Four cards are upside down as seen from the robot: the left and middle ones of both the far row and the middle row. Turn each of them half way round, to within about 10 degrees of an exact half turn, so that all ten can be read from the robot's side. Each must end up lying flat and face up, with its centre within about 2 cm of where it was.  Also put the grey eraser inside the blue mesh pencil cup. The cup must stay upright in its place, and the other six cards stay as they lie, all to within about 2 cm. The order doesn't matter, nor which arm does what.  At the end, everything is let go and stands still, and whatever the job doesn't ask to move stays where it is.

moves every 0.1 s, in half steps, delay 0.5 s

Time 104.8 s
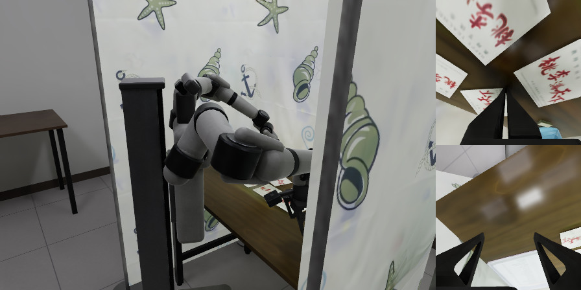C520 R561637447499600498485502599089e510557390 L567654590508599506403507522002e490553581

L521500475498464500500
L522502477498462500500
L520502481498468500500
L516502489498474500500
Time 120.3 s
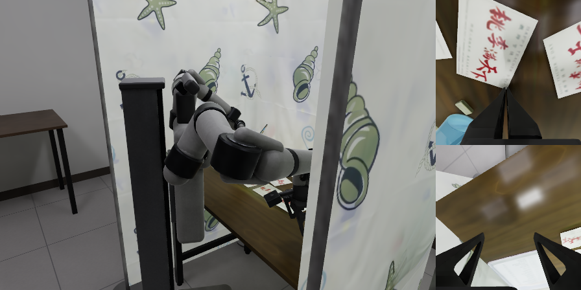C520 R561637447499600498485502599089e510557390 L535654608509599494409506458002e465549583

L503504519502540502500
L503504517502540502500
L508506514502540502500
L510506510502540502500
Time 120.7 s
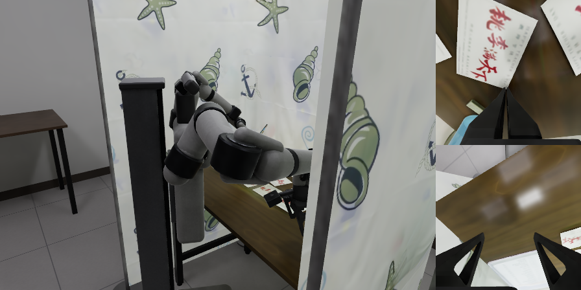C520 R561637447499600498485502599089e510557390 L536654614507599493402506482002e470551584

L515506507502540502500
L518506503502540502500
L520506499502540502500
L525508496502542502500
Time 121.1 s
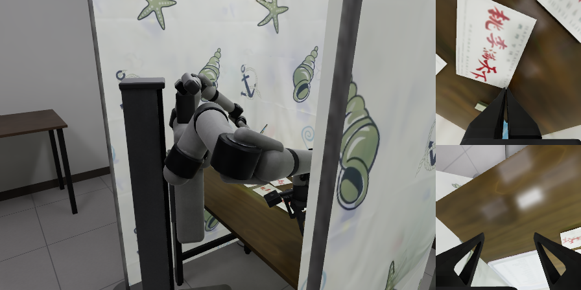C520 R561637447499600498485502599089e510557390 L537654617504600491401505511002e476554585

L528508493500542502500
L530508491500542502500
L529508487500540502500
L529508485500540500500
